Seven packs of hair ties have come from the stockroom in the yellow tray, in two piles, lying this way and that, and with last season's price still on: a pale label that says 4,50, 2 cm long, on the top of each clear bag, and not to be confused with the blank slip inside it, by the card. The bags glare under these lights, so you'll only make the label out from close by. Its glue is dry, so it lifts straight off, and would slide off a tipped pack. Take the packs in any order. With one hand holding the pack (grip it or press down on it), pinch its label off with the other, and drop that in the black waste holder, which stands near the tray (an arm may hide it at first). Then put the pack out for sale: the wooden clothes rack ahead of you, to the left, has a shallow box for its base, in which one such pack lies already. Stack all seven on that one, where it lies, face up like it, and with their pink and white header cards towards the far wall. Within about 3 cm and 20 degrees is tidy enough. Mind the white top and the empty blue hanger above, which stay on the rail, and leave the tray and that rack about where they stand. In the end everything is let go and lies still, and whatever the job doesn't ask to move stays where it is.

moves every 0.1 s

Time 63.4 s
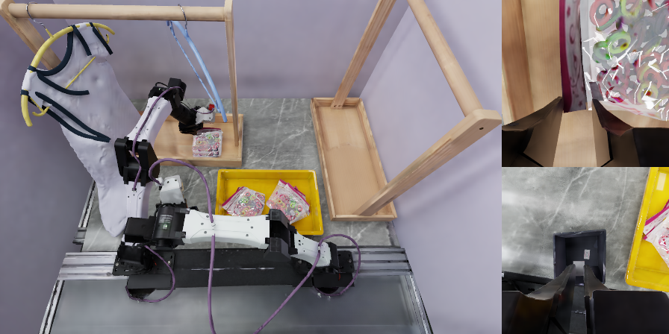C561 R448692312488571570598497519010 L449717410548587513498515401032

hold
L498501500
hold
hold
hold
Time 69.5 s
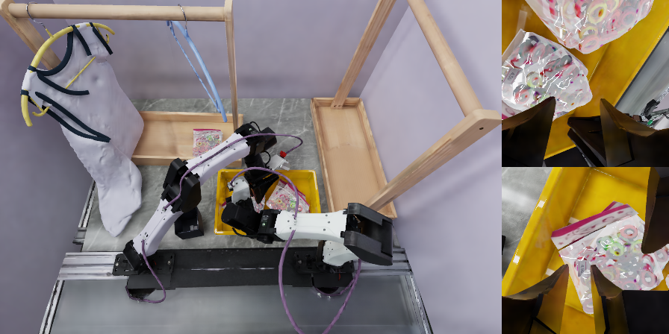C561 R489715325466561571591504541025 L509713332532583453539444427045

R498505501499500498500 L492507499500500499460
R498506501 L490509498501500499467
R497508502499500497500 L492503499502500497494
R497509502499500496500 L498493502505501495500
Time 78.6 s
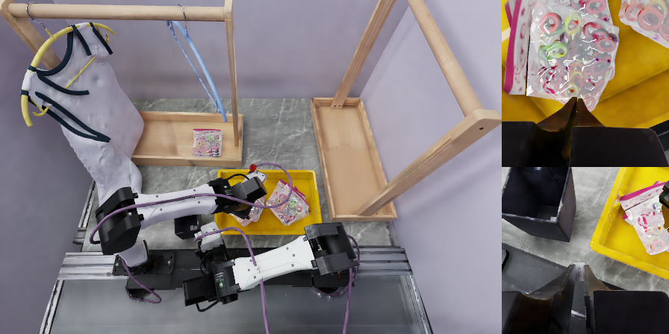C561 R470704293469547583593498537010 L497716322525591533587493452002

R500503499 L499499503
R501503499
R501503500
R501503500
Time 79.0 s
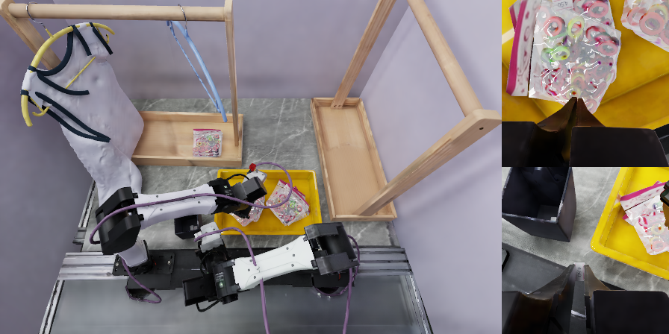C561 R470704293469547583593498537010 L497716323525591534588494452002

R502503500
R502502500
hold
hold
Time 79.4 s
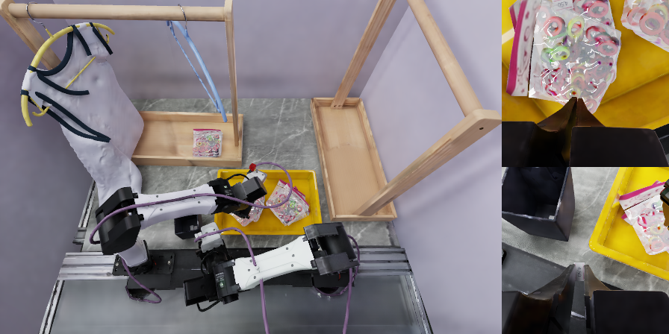C561 R470705293469547583593497537010 L497716323525591534588494452002

hold
hold
L499503498499502501540
L500506498499503502540
L500507498499503502540
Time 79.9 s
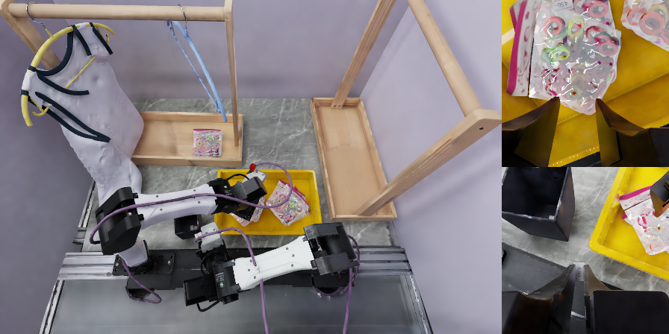C561 R470705293469547583593497537010 L497716323525591534587494452042

L500510498498503503540
L499513497498502503540
L499514497497502504526
L499511497498502503505
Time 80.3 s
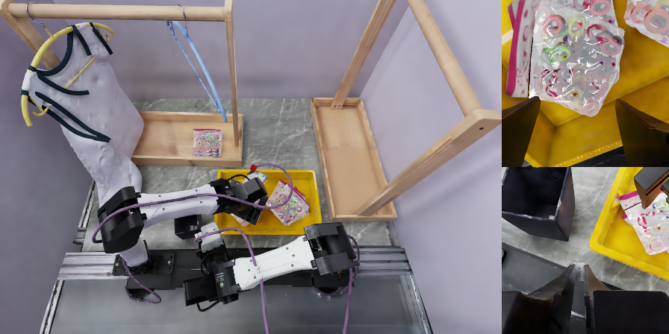C561 R470705293469547582593497537010 L497718323523591533587496451084

L500508498498502502500
L501506498
L501505498
L501505498
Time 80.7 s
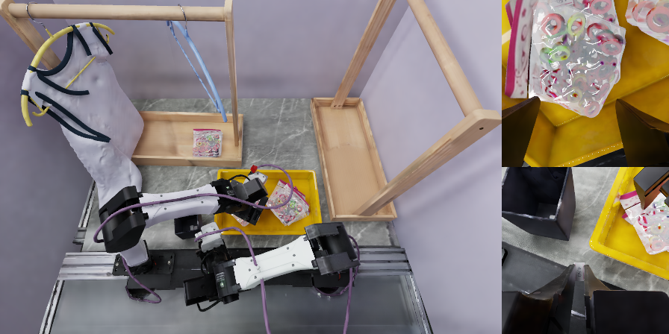C561 R470705293468547582593497537010 L496719322522592533587496450084

L501505498
L501503499
hold
hold
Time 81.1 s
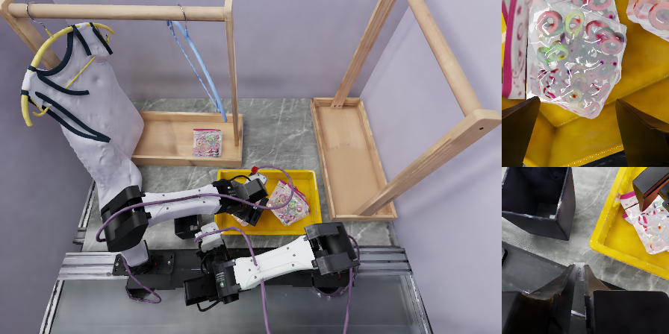C561 R470705293468548582593497537010 L496720322522592531586497450084

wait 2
L500503500500500501500
L499507500499500502500
L499509500
L498510500499500503500
L498509500
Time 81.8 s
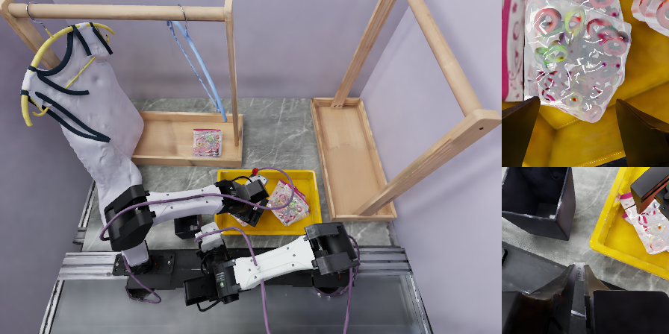C561 R470705293468548582593497537010 L496723322520593530586498449084

L498509500499500503500
L498509500
L498507500
L499503500
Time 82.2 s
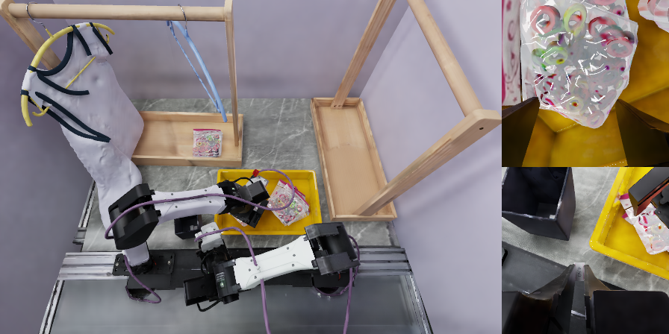C561 R470705293468548582593497537010 L496725321517594529586500449084

hold
hold
hold
L499500501500499500476
L499500501500499500476
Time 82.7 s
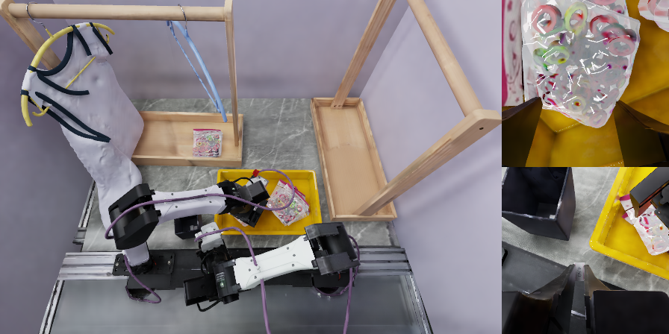C561 R470705293468548582593497537010 L496725321517594529586500449076

L499500500500499500482
L500500500500499500487
L499500500500499500488
L499500500500500500488
L499500500500500500488
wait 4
R498496501 L502488501502500497490
R496492502 L504476502503500494490
R488476507502499500490 L498453506505503494490
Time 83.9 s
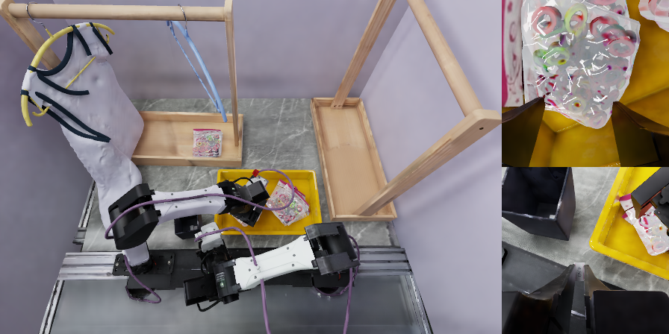C561 R470705293468547582593497538010 L496725322518594529586499449072

R479459511504498501490 L492430509506507494490
R467442523506496503490 L474420518507511496490
R460435533508494503490 L463418526507515496490
R457457541510491503490 L447434533507518498490
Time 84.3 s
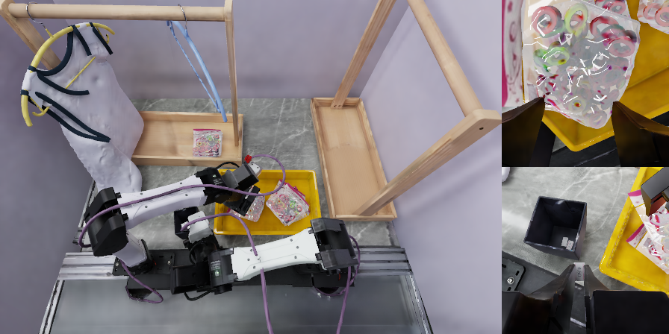C561 R462692300465544583591496540010 L488706329524591533583498444072

R451477542510488505490 L438449535506521501490
R454495532508487505490 L437464537505524502490
R459506521505488504490 L437475537504527502490
R467503509503490504490 L441484540502529503490
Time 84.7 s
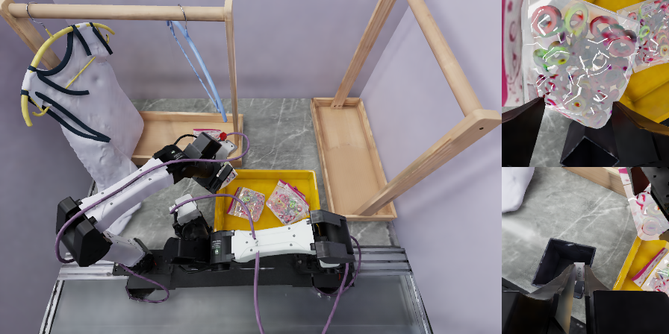C561 R453689311458537583588496547010 L467696344527590534576502435072

R475503502502493503490 L446488543501531502490
R484506499501496501490 L458492550500532502490
R489507500 L470493560500533501490
R491509500 L486500569500533501490
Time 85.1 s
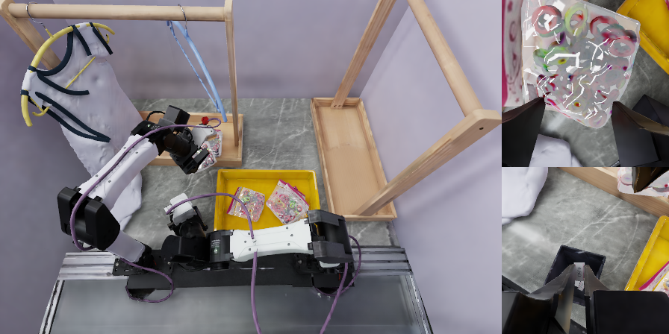C561 R450688311454535582586496550010 L449696363529592527561504421072

R491509500 L496506570499532501490
R493508500 L507513569498530501490
R495504500 L513517567498528501490
R497499501 L515524551498523501490
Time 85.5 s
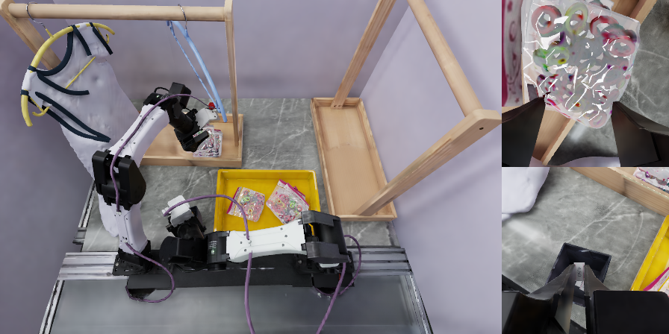C561 R448691311453536581586495551010 L449703388531593518541504409072

R499497501 L514529535497519500490
R499497501 L510526512496514500490
R500498500 L509518503496510498490
R500498500 L508507499498507497490
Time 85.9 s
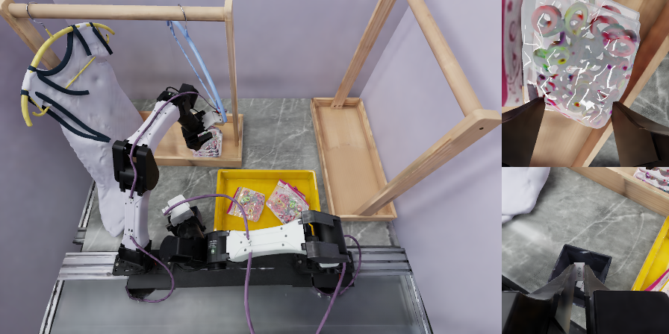C561 R448691311453535581586496551010 L451714394529595511530501405072

R500498500 L508501499498505497490
R500498500 L508499499499504496490
R500498500 L508499499498503496490
R500498500 L508497499499503496490
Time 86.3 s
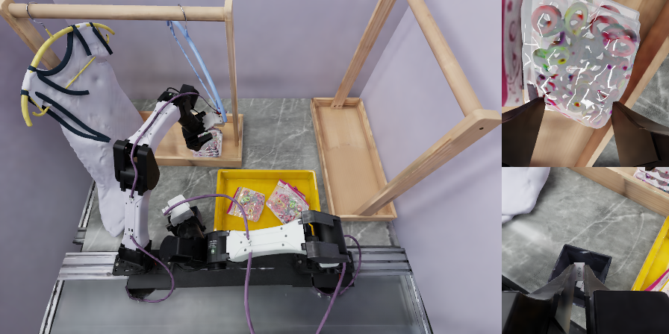C561 R448691311453535581586496551010 L451715394529595510529501404072

R500498500 L508497499499502496490
L508497499499502497490
L508497499499502497490
L507497499499502497490
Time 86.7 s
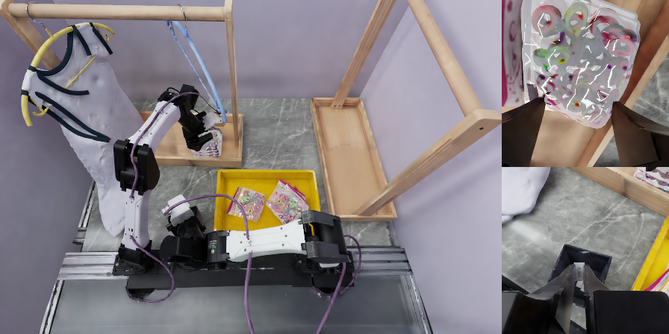C561 R448691311453535581586496551010 L451715394530595509528500404072

L506496499499502497490
L504496498
L502497498
hold
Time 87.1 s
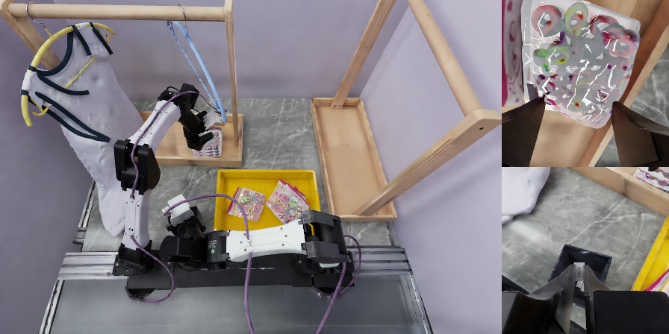C561 R448691311453535581586496551010 L453714394533594508527499404072

hold
hold
hold
hold
R500500500500500500525 L500500500500500501514
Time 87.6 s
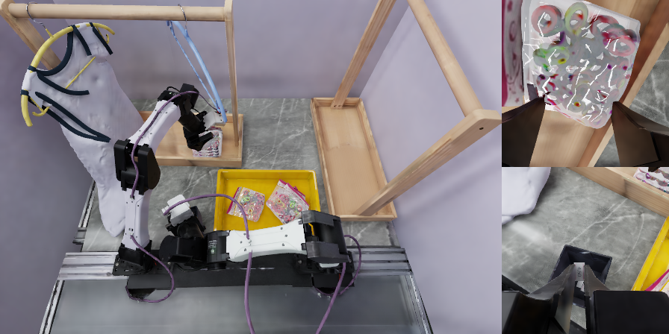C561 R448691311453535581586496551011 L453714394533594508527499404073

R500499500500500500525 L500500500500500501514
R500499500500500500522 L500500500500500501512
hold
hold
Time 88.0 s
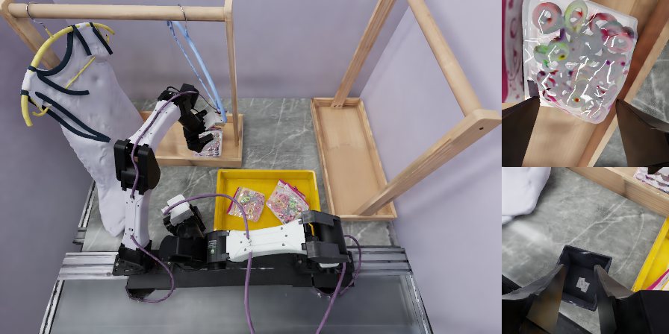C561 R448691311453535581586496551034 L452714393533594507527498404085

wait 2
L499487502504499500500
L499475503507499499500
R508502508497503499500 L499458494503491495500
R516503516494506497500 L498441485498483491500
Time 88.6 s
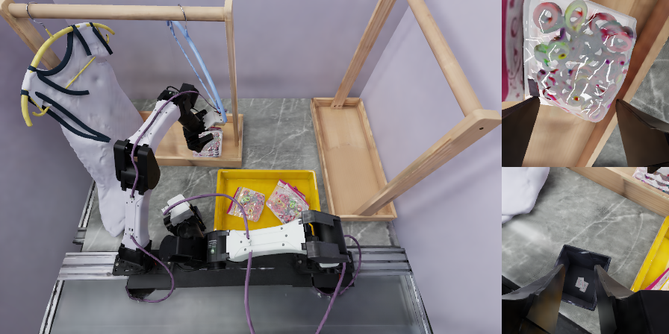C561 R449691312454536581586495550034 L452713393533594507529498404085

R530507530486513494500 L500434468495474486500
R541508538480518493500 L501435453493468482500
R551513539474522493500 L501449439491465479500
R558521536471524491500 L504463436491464477500
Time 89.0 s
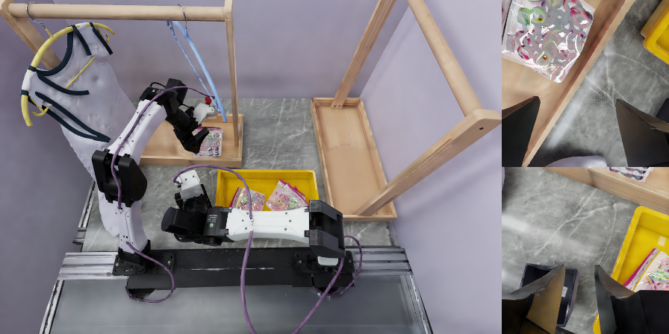C561 R459691326472551581594498534034 L451697379541590511552486416085

R564529528468523492500 L510477441495463475500
R566532523466523493500 L513484446497463475500
R568537520465521496500 L519486449502463475500
R568534518465520499500 L525484453506463475500
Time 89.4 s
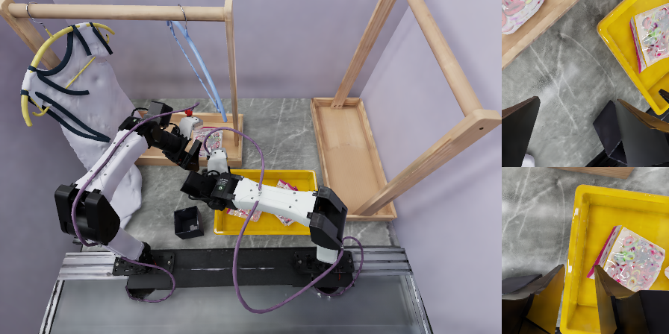C561 R478699338494574567600500510034 L451694357551583521574470440085

R567533516468519504500 L535487454509464475500
R569535513469517506500 L544491457510465477500
R560541508473513507500 L553498468511465480500
R548544505476510508500 L558503478511463481500
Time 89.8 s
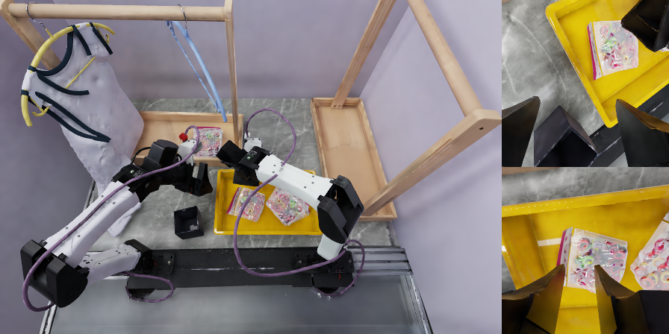C561 R501708347503590544599504485034 L465694335557572539581461456085

R526542498482505506500 L564509493511462483500
R509538493487501505500 L566513503512460484500
R497530490491498503500 L566516515513461485500
R496529490492497500500 L566522520514462485500
